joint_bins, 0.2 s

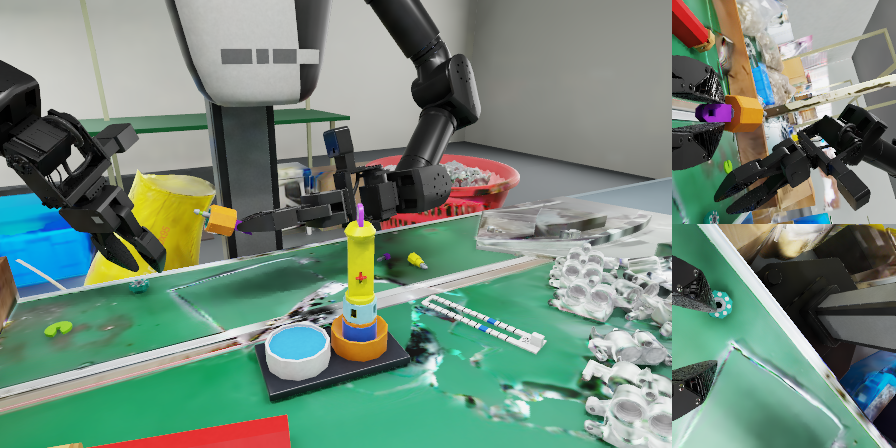R joints 8 -79 41 -118 24 -19 50, 118 -252 57, -26 35 -90, 67 73 9, 49. L joints -20 36 -75 -80 11 -41 -15, 247 -105 150, 8 -100 -3, -96 -7 -27, 18. Camera 835 -222 366, -85 39 -34, 42 91 -2

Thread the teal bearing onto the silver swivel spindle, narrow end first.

130 125 128 128 125 131 126 135 128 128 128 128 128 128 128 4
